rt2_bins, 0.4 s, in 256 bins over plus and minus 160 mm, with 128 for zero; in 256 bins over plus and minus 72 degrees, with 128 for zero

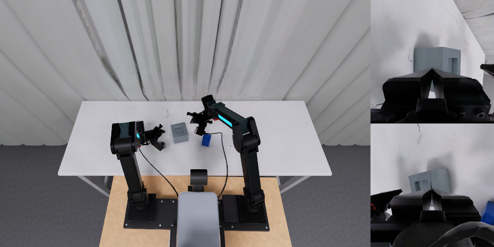R 447 23 136, 16 59 -79, 3 -81 -59, 0. L 403 188 93, 54 -63 -56, 17 -57 80, 0. Camera -185 43 1132, 53 1 -85, 2 -100 0

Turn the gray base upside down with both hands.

0 131 132 124 124 125 139 255 130 127 119 130 124 121 255
